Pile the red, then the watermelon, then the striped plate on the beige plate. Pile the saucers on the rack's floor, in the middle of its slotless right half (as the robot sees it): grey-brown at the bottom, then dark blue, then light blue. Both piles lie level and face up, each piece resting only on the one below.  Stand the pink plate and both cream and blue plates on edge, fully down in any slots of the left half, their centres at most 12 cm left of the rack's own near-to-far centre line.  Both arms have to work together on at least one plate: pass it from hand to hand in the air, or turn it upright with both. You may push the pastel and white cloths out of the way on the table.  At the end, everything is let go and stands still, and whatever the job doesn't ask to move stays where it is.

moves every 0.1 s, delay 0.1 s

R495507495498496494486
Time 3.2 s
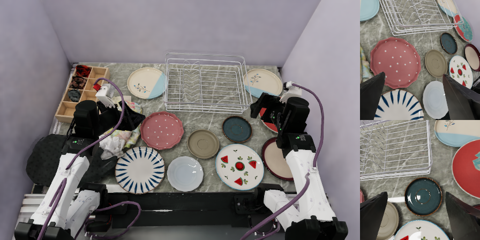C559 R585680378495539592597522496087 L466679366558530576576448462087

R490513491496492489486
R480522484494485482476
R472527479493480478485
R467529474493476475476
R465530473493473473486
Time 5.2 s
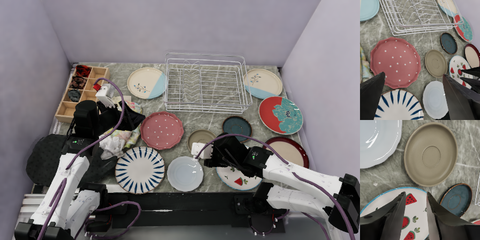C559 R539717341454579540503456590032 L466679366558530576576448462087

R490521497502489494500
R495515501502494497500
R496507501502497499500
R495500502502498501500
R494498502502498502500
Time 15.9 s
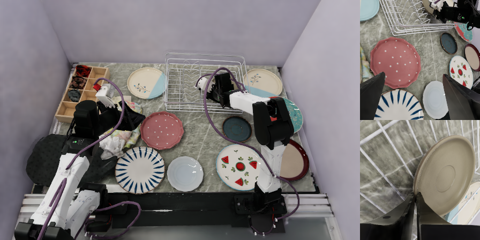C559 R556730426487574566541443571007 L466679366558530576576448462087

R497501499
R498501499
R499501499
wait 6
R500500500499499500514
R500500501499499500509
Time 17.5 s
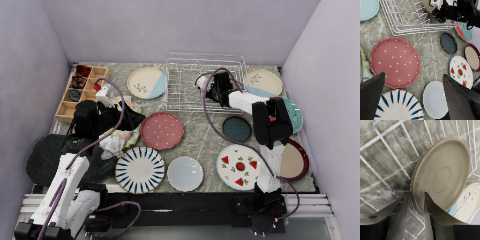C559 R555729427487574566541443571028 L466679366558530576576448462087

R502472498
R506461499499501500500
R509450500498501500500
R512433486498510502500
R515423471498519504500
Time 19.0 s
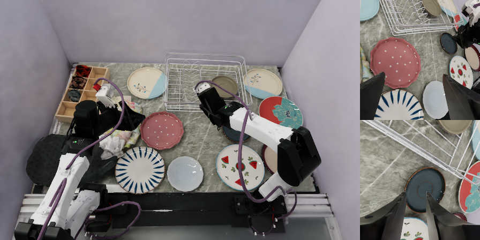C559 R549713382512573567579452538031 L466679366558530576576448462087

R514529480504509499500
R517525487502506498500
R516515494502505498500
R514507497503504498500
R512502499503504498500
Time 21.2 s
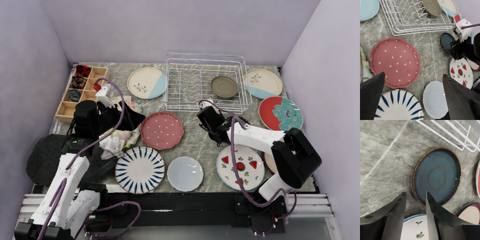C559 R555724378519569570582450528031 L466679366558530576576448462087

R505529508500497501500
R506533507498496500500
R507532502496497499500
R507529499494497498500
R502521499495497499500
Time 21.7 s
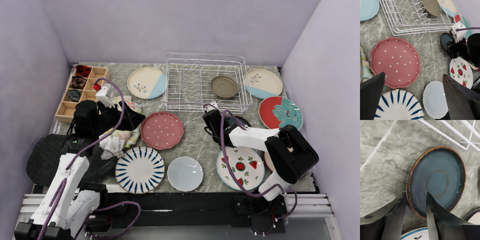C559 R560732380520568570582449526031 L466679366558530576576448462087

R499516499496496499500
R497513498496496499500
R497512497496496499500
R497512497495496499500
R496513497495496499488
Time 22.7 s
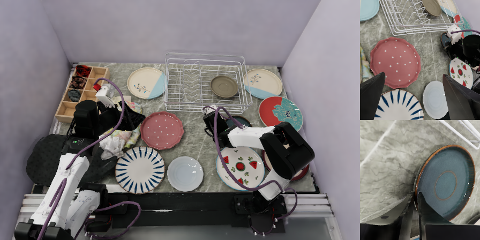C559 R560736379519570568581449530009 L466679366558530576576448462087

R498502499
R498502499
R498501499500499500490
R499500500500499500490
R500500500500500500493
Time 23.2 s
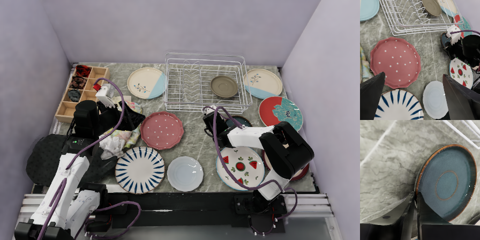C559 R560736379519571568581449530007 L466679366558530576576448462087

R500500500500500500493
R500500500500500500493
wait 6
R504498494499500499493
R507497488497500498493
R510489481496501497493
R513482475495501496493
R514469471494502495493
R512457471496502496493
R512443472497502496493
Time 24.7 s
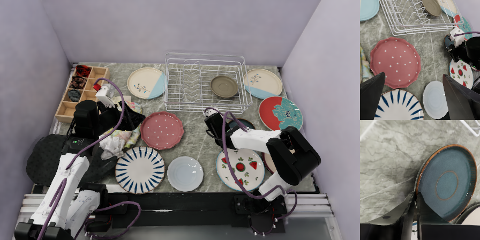C559 R563732372521574564579449533007 L466679366558530576576448462087

R511431475498501496493
R505420492501497498493
R501417504503494498493
R494424525503489499493
R488433540502485499493
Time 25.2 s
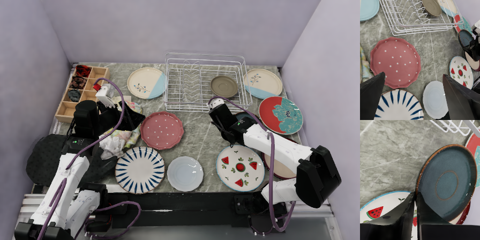C559 R562709370517573566579450535007 L466679366558530576576448462087

R486446556502482499493
R484458565502480499493
R482471569502478498493
R479474573505477500493
R477481576508477501493
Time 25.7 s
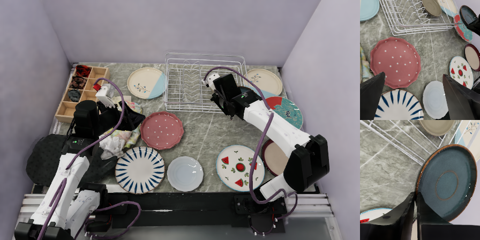C559 R556695393503575566570451552007 L466679366558530576576448462087

R477486578510477503493
R480499573510479503493
R482509569510481503493
R487514561510485503493
R490513556510488503493
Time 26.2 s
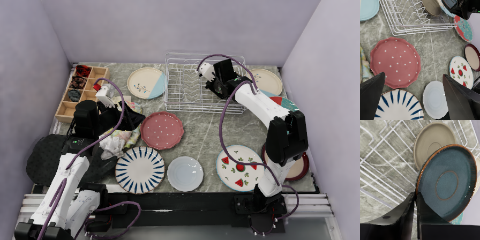C559 R551707416489576564557453567007 L466679366558530576576448462087

R494507548511492504493
R496501544512495504493
R498496534511497504493
R499495526510498503493
R499488521509499503493
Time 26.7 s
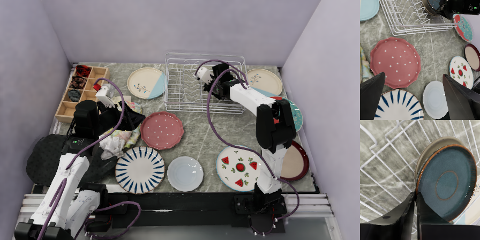C559 R551720424485577562554454571007 L466679366558530576576448462087

R499483518509499503493
R499482515508499502493
R500483514508499502493
R500483513507499502493
R500483513507500502493
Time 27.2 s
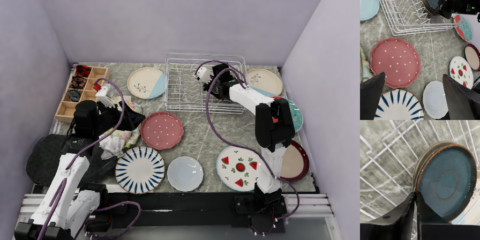C559 R551720425484576563554453570007 L466679366558530576576448462087

R500485512506500502493
R500486509505500502493
R499488507504500501493
R498489505503500501493
R498490503
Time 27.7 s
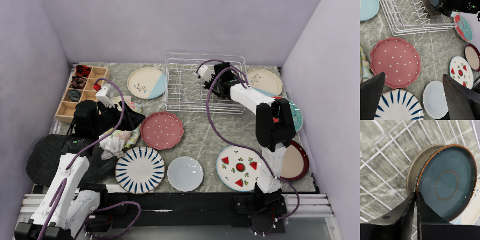C559 R552719428483573566554451568007 L466679366558530576576448462087

R498491503
R498493502
R499495500
R499497499
R499498499
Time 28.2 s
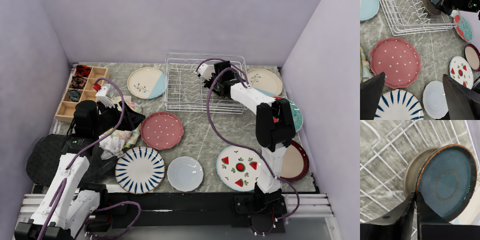C559 R551717429483572567555450567007 L466679366558530576576448462087

R499498499
R499498499
R499498499
R499498499
R499498499
R500498499
R500498499
R500498499
hold
R501505499
R502511500
R502518500
R502524499
R503530498
R504534497
R504533498
R504534498497500499493
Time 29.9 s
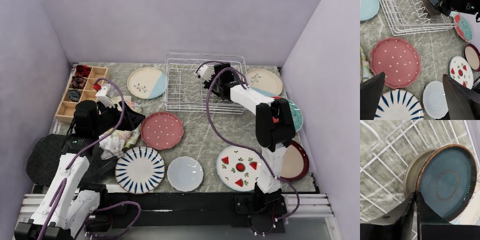C559 R551718429482570569555449566007 L466679366558530576576448462087

R504533498496500498493
R504532497496500498493
R505533496495501498493
R505533496495501498493
R505534495494500498493
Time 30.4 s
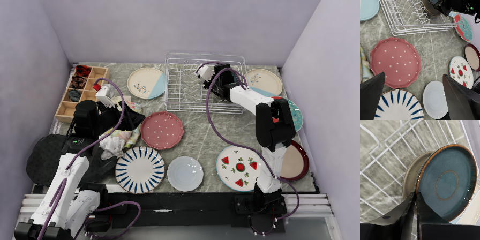C559 R551718430481568571555448565007 L466679366558530576576448462087

R505534495494500498493
R505532494494500498493
R505522495496501498493
R503507499
hold
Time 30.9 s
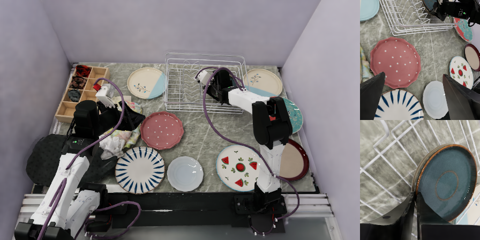C559 R552727429483571568555450567007 L466679366558530576576448462087

hold
hold
R501500499499500500514
R501500500499500500509
R501498500499500500518
R502496500498500500508
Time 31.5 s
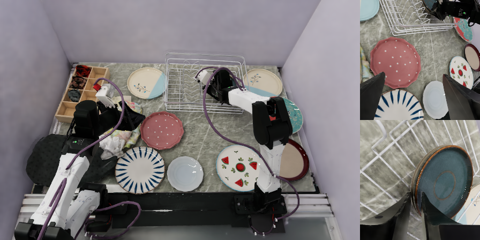C559 R552726429482571569555449567018 L466679366558530576576448462087

R502488499498500500510
R501479498
R499463492499501499506
R497448486500502499500
R493435466500506498500
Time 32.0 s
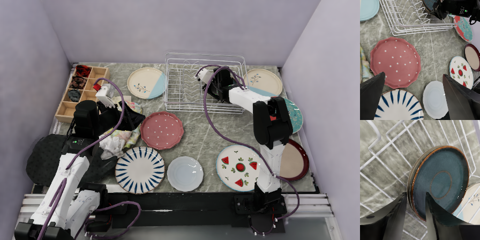C559 R552723429483572568554449567031 L466679366558530576576448462087

R489424451502509496500
R482428433502511496500
R481441421501513495500
R485467412497512494500
R488487410495512492500
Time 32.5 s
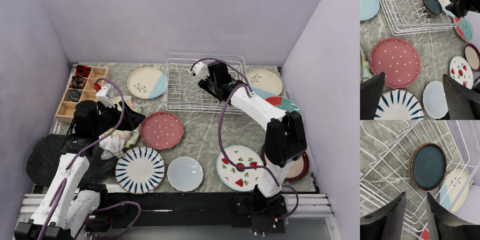C559 R543695411489565575557442558031 L466679366558530576576448462087

R488503409495508490500
R488509410496506489500
R489514411497503489500
R491515414499501489500
R493518417501498489500
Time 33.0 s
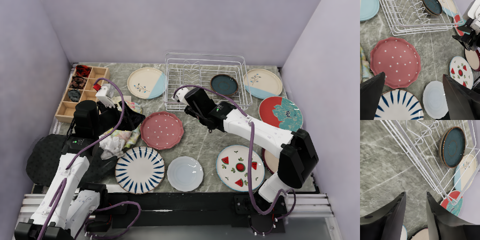C559 R531698381493568573550439562031 L466679366558530576576448462087

R495520418503496488500
R495520420505494489500
R495519421507491490500
R497519423509489492500
R499519424510487493500
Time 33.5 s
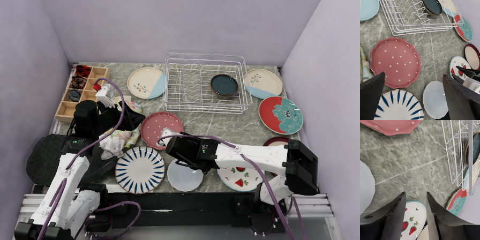C559 R520709346485567573528432568031 L466679366558530576576448462087

R501518426512485495500
R501519428512483497500
R503521432513482498500
R502523436513482499500
R501520446512484501500
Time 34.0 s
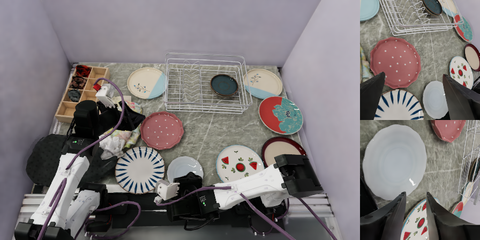C559 R516718314464561571505426567031 L466679366558530576576448462087

R499516454510485503500
R503514473509490502500
R507513487509493500500
R509508499509497499500
R509503504508499499500
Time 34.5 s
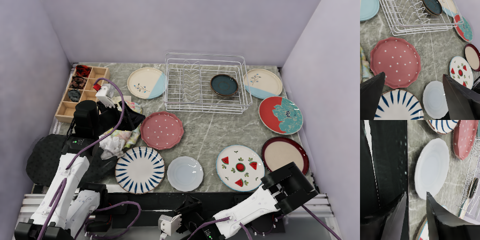C559 R514726300451557566495423563031 L466679366558530576576448462087

R507498504507500499500
R507496505507500499500
R508496506508500498500
R509496506508500497500
R509497505507500497500
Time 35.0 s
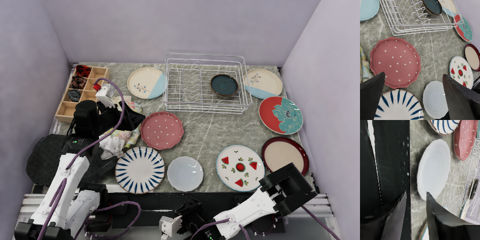C559 R514725300449555567497422562031 L466679366558530576576448462087

R508498505505500497500
R507500504504501497500
R505500503
R502500501
hold
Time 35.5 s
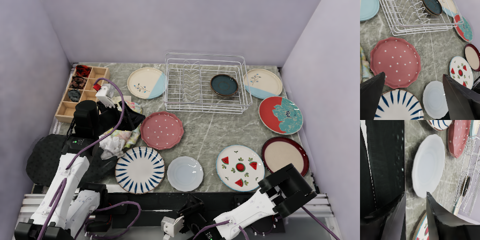C559 R516725302451553570494418557031 L466679366558530576576448462087

R498499498
R497499498
R497499498
R497499498
R497499498
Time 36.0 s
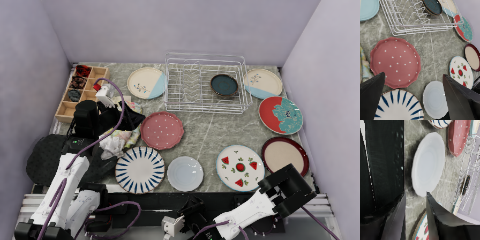C559 R517725302452553570494418557031 L466679366558530576576448462087

R497499498
R497499498
R498499498
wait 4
R493505503498498502500
R487510505498497503500
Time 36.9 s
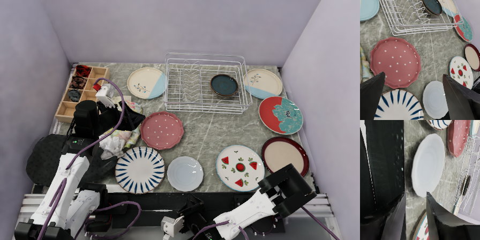C559 R516725301451552570495419558031 L466679366558530576576448462087

R486516512498497503500
R489520519499497502500
R494523525
R496523524499498499500
R499521521499499498500
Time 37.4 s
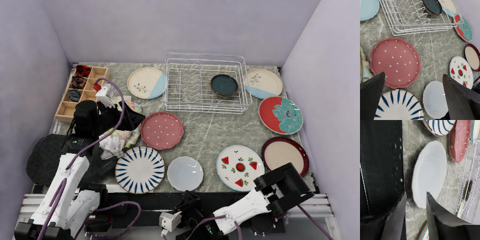C559 R513730308449551569496418557031 L466679366558530576576448462087

R503519519499500497500
R503514513499500497500
R503511508
R501508504
R502507503
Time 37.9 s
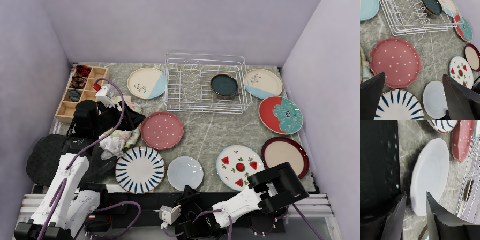C559 R513733312450551570496418557031 L466679366558530576576448462087

R503507503
R503508503498499498487
R503508502498499498487
R502506501499500499481
R501504500499500500490
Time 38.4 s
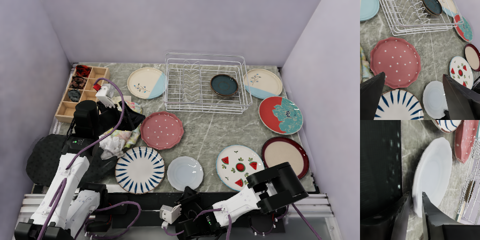C559 R514735312451553569494419558016 L466679366558530576576448462087

R500502500500500500494
hold
hold
hold
R501500500500500500490
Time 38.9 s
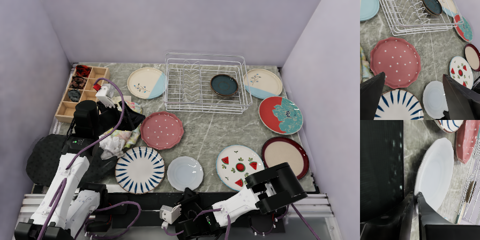C559 R514735312450553569494419558009 L466679366558530576576448462087

R501500500500500500490
R501500500500500500494
R501500500500500500494
R501500500500500500494
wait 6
R505494501500500498494
R510486503501500495494
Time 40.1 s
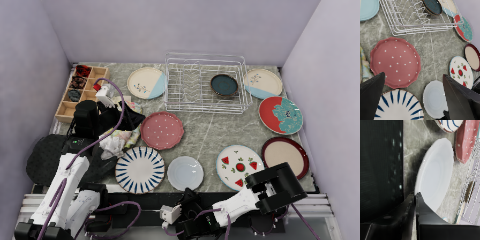C559 R514735312451552569494418557006 L466679366558530576576448462087

R517475507501500493494
R522467510501499492495
R519456515498501493496
R516450522497503493496
R511445535496507494497
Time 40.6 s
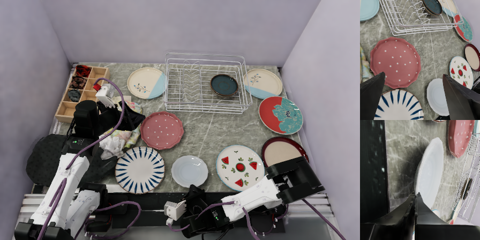C559 R520725316454558568491421561004 L467679366558530576576448462087

R504440543496509497497
R504441551498511499497
R507443555500511499497
R509447557502510498497
R509447558503510499497
